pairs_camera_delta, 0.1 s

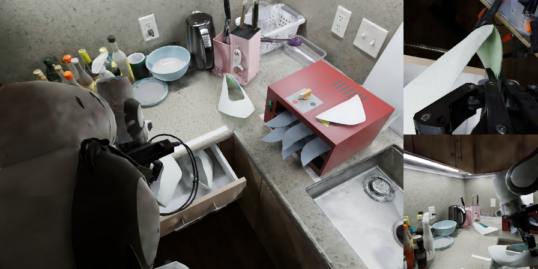R -159 168 783, 16 87 46, -82 37 -43, 7. Camera 862, -10 -61 -79

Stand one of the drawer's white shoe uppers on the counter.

position x=-11 y=-25 z=+18 rotation rx=+4.4 ry=+8.1 rz=+11.1 grip=-6
